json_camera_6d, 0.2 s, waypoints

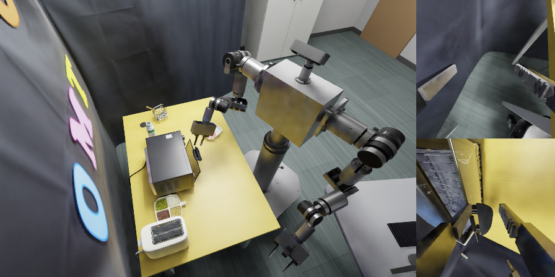R -64 34 1378, -31 86 41, 86 7 50, 38. L 344 610 1061, -56 80 22, -64 -58 50, 78. Base. Camera 1283, 0 -62 -79
{"right": {"position": [-0.064, 0.034, 1.378], "rotation": [-0.402, -0.514, 0.758, 0.861, 0.069, 0.503], "gripper": 0.038}, "left": {"position": [0.344, 0.610, 1.061], "rotation": [-0.526, -0.135, -0.840, -0.644, -0.582, 0.497], "gripper": 0.078}, "base": [0.000, 0.000, 0.000]}

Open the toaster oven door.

{"right": {"position": [-0.084, 0.024, 1.380], "rotation": [-0.406, -0.517, 0.754, 0.860, 0.063, 0.506], "gripper": 0.036}, "left": {"position": [0.344, 0.610, 1.061], "rotation": [-0.524, -0.136, -0.841, -0.644, -0.583, 0.496], "gripper": 0.078}, "base": [0.000, 0.000, 0.000]}
